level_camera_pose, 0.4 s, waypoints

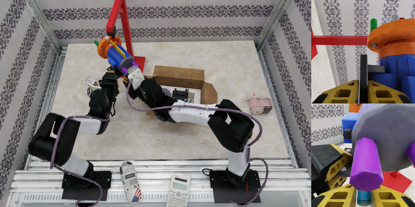R -126 734 538, -62 16 77, 77 -9 64, 12. L -197 754 575, 13 -3 99, -2 -100 -3, 7. Camera 956, -2 87 49, 100 2 0
R469684384438516577577491564012 L451689394513497599498400497007

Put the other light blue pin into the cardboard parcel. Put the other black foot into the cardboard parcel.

R471684381437516576577501564008 L447688394507497600498400497003
